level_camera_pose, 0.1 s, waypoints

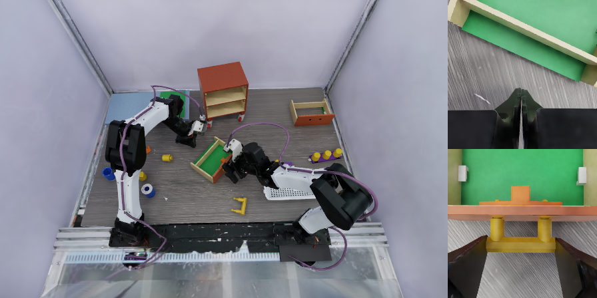R 24 873 426, -64 60 48, 60 0 80, 68. L -139 870 534, 64 75 -18, -22 -5 -97, 3. Camera 929, -1 86 51, 100 1 0
R506718356436560548560500580068 L465718384564575482478495403003

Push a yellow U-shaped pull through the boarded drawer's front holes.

R506718356437560549561500579026 L466722386568571480470502405002
